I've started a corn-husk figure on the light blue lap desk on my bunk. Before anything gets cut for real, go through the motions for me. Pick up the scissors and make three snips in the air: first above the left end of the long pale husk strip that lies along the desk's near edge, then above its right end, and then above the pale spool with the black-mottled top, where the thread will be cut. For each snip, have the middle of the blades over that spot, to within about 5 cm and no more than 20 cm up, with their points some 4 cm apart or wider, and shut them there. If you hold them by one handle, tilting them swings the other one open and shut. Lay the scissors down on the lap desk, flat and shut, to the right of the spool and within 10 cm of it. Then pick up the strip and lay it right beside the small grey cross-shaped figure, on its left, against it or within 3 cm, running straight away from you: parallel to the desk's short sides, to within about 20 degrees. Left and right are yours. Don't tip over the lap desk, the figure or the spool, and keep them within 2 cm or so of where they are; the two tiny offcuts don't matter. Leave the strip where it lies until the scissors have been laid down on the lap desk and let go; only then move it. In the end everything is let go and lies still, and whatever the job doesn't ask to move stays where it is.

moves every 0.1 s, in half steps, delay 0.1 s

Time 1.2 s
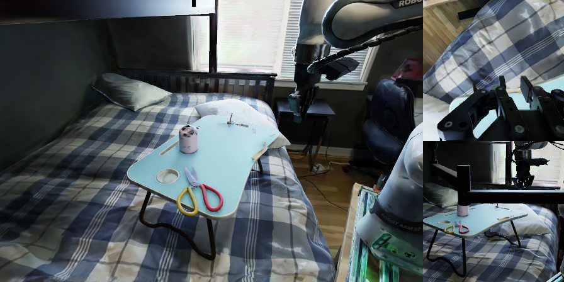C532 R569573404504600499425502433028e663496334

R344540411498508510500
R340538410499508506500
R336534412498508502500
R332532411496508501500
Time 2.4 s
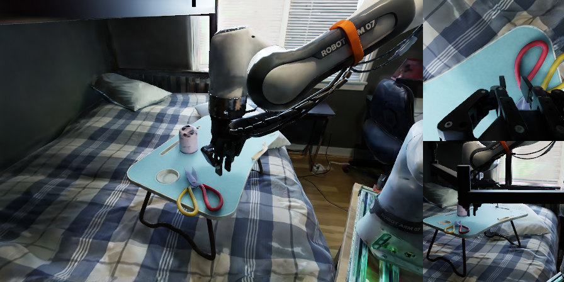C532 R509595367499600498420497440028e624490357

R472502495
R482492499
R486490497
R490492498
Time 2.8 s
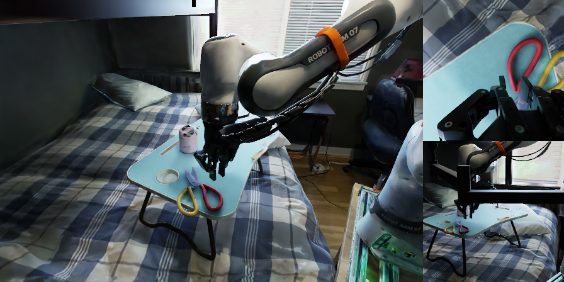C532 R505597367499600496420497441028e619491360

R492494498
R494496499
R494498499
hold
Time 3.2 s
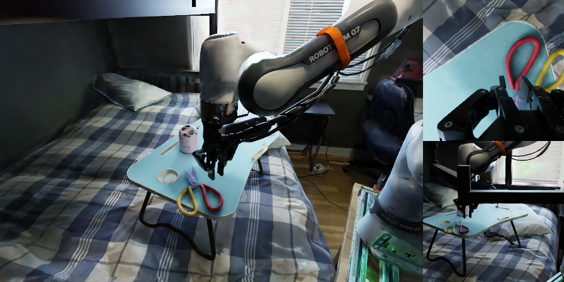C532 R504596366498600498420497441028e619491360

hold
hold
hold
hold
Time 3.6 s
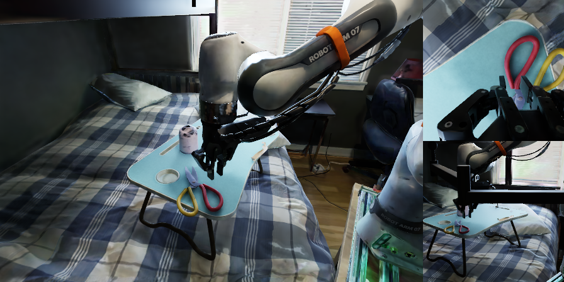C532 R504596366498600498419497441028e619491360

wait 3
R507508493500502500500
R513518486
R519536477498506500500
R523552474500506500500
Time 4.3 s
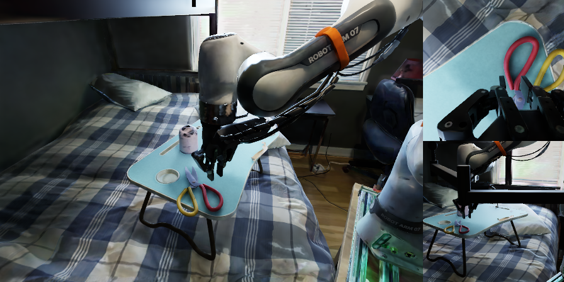C532 R504597365498600497419497441028e618491361

R522560480
R519560487
R513550496
R510542502
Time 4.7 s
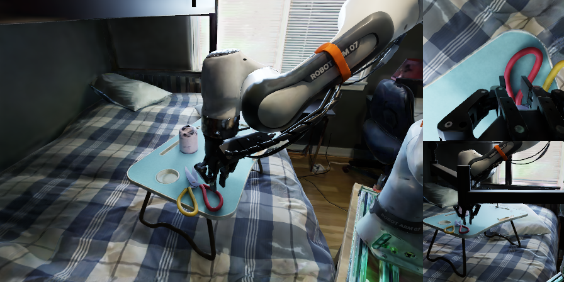C532 R506604362499600497418497443028e617491361

R508532502
R508526502
R508520502
R508518502
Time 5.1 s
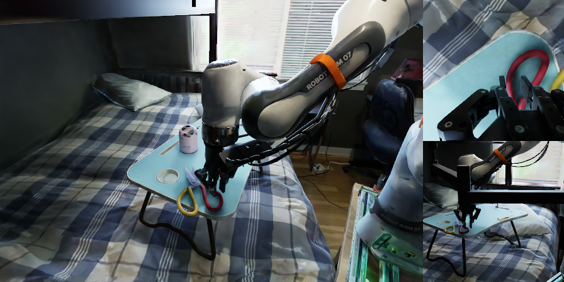C532 R506608362499600497418497443028e615492362

R510512502
R510510502
R510506502
R510506502
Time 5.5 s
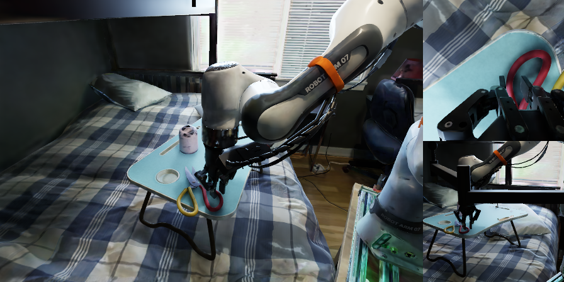C532 R506610362499600497418497443028e615492363

R510506502
R510506502
R510504502
R508502502
R506498501
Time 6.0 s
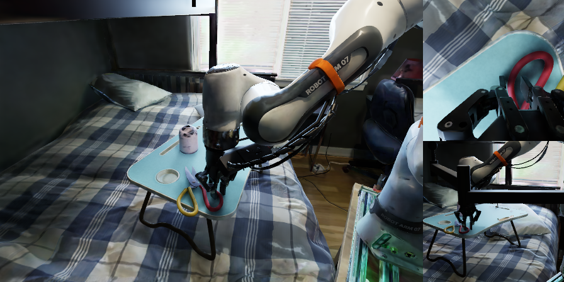C532 R506611362499600497418497443028e615492363

R504496503
R504494503
R504494501
R502496500
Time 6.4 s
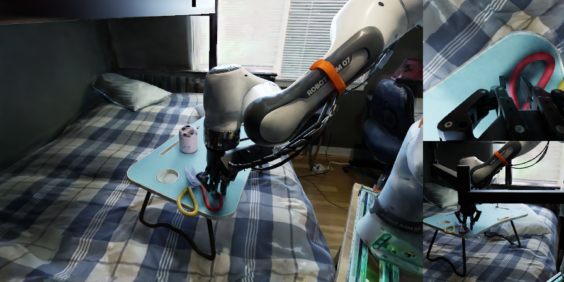C532 R507611362498600497418497443028e615492363

hold
hold
hold
hold
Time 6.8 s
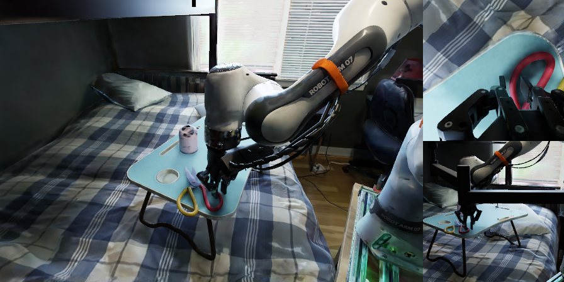C532 R507610363498600498418497443028e616492362

R500502500498500500472
R500500500498500500472
R500500500498500500474
R500500500498500500485
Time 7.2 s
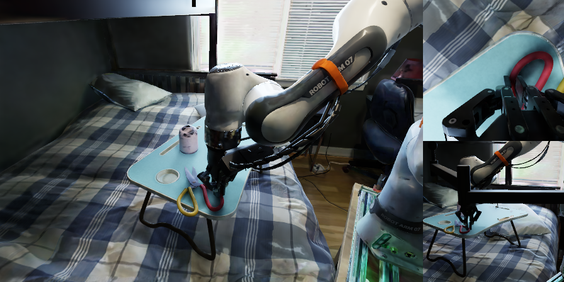C532 R507610363498600498418497443014e616492362

R500500500498500500488
R500500500498500500488
R500500500498500500488
hold
hold
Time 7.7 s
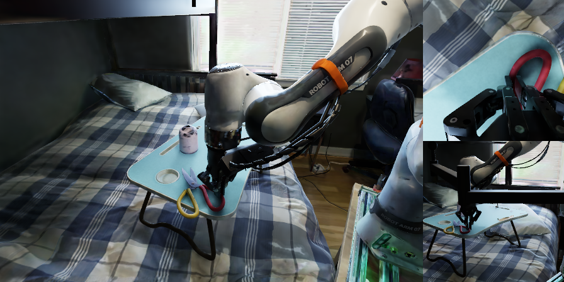C532 R507610363498600498418497444012e616492362

hold
hold
hold
hold
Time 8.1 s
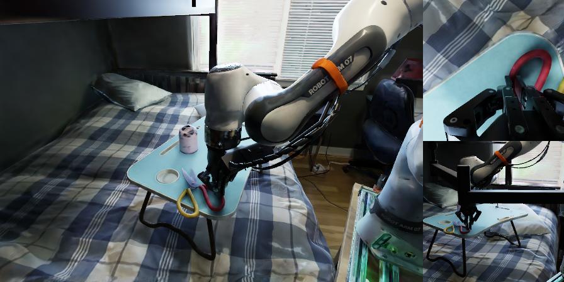C532 R507610363498600497417497444012e616492362

hold
hold
R500494500
R500488500
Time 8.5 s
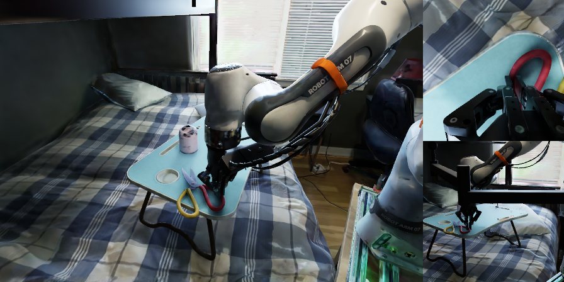C532 R507610363498600497418497443012e616492362

R505462505500496500490
R512438510500492500490
R540414536502476500490
R564400557504462501490
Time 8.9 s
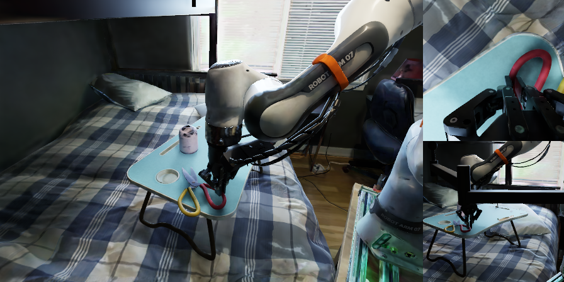C532 R508607363499600496419496441012e618491361

R594390583513446498490
R619390600522436494490
R636392609534428484490
R644394611545424476490
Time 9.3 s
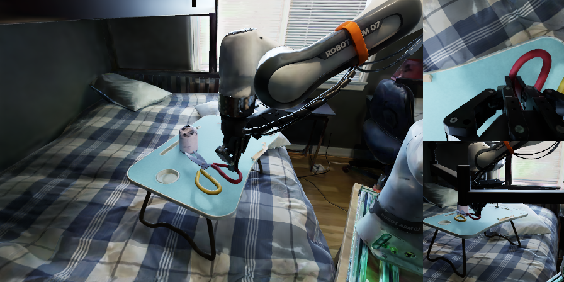C532 R519593375502600499439501421012e630489354

R645394615555424466490
R643396617559424458490
R640394618558426450490
R638394618558430444490
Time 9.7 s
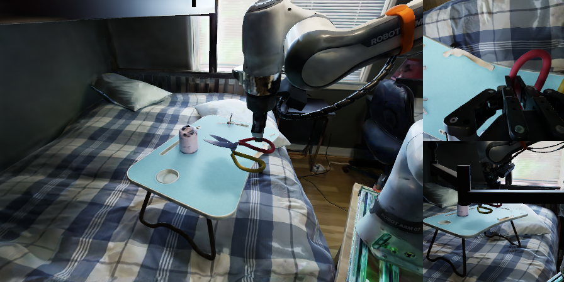C532 R540578391514595526476529407012e644490345

R622404607549440446490
R606414594542448449490
R575436567531464463490
R548456546523476476490
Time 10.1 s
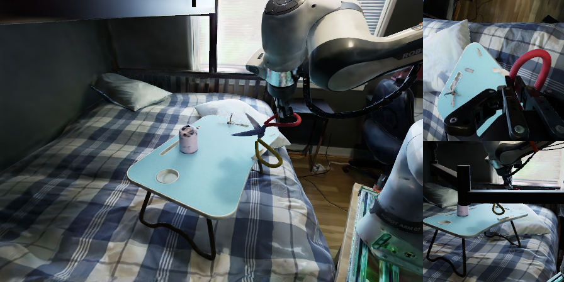C532 R557565406527581552515550415012e653492339

R524472525515486487490
R511480516511492494490
R504482511509494498490
R500482510508496500490
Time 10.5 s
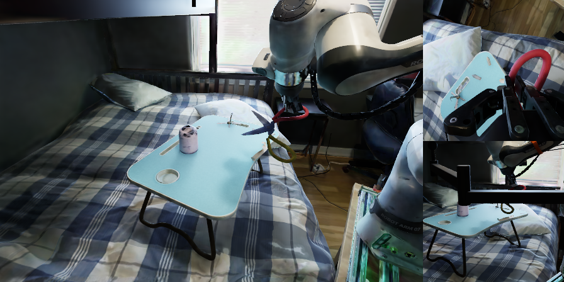C532 R562563409529577557525552418012e656493337

R500482510508496500490
R500482510510498500490
R500486508508498500490
R499492504
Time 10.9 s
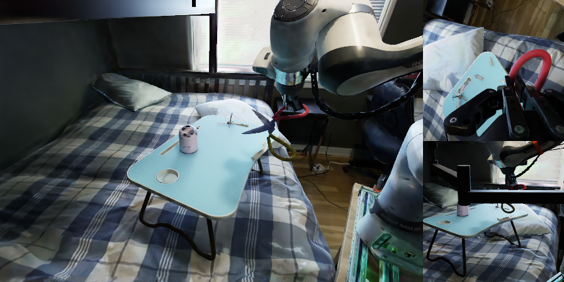C532 R562561410528575559526553420012e657494337

R500496502
hold
hold
hold
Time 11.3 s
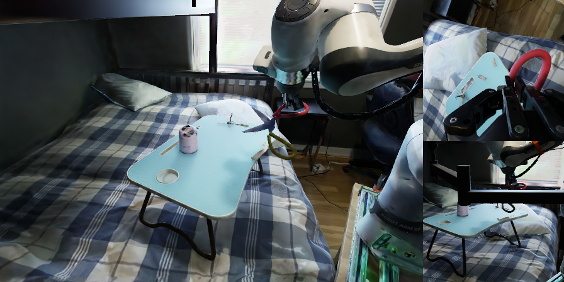C532 R562560410528574561527555421012e657494337

hold
R502506502495502505490
R503510505488500508490
R504524511474498517490
R506538513458496527490
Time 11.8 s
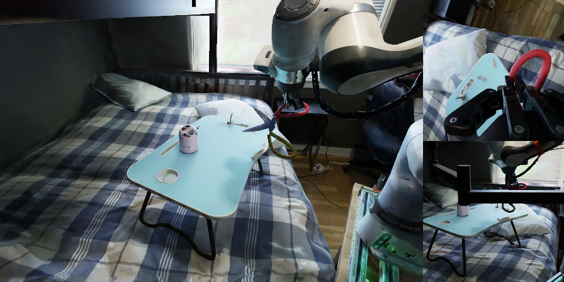C532 R562561411528576559525554419012e658494337

R505556517442494540490
R505566517430492548490
R500578510420490556490
R495586503415490563490
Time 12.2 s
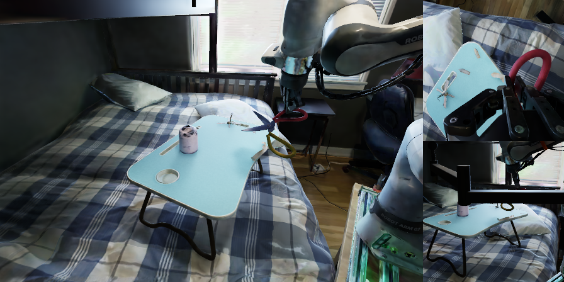C532 R564569415514593535518532407012e664495341

R483588491412490567490
R475588483412490569490
R466580475416492567490
R458572474421494564490
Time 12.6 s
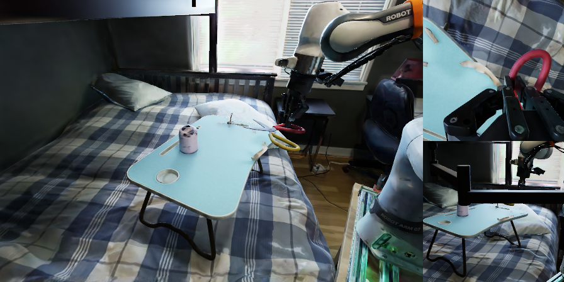C532 R565583413483598489517492402012e670495350

R455558477433496554490
R454548483442498546490
R458532494461500535490
R465520501473500525490
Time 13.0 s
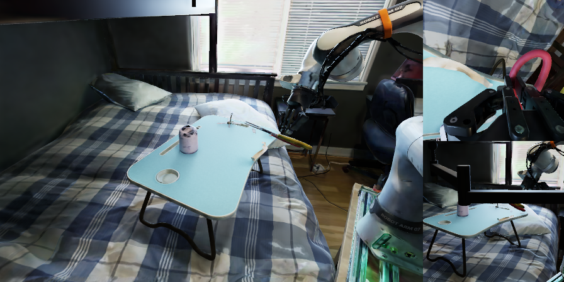C532 R561593407460579454526461412012e671495362

R474508509487502516490
R481498515494502511490
R484490519498502508490
R486488522501504506490
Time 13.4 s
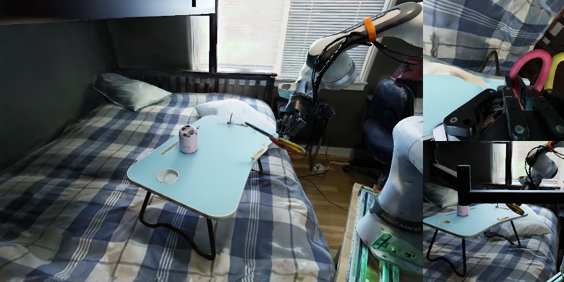C532 R559596405455572447529455415012e667494368

R486488522501504506490
R486488522501504506490
R488490520
R493496517
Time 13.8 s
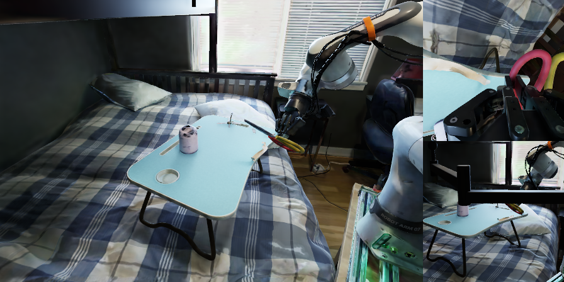C532 R558595406453571447530456415012e667494368

R496500509
R499502504
hold
hold
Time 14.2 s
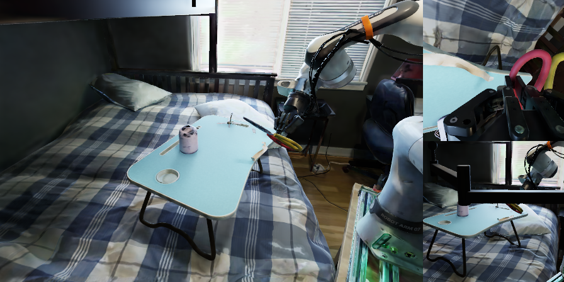C532 R558594408453571447529456415012e666494368

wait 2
R504496503505500497490
R507492507512500492490
R519480526526502483490
R533470543540504471490
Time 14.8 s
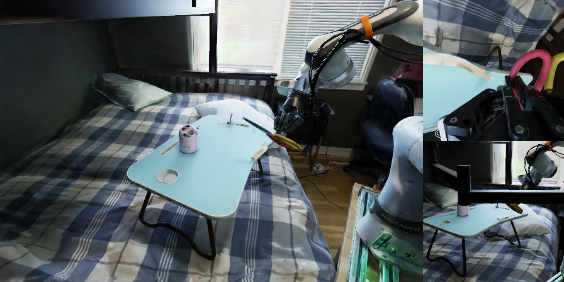C532 R558594409454572449529458414012e666493367

R548450566556506462490
R561434585568508454490
R571418599579510448490
R575408606586512443490
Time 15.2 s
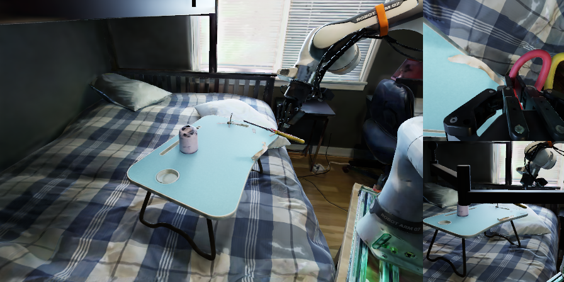C532 R563589419469591471524478405012e667493359

R576404602591512440490
R575402598593514438490
R567410586589514442490
R559414574586514445490
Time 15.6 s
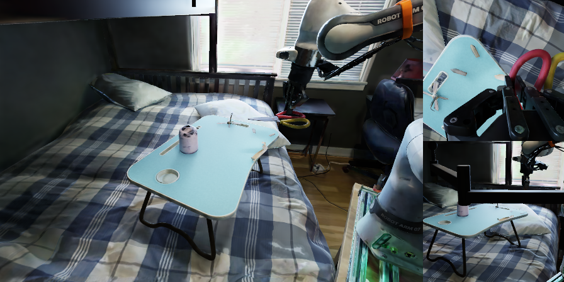C532 R572575434497599517520517404012e666494347

R548426558574512451490
R538434544567512458490
R529448528553510469490
R521460518541508477490
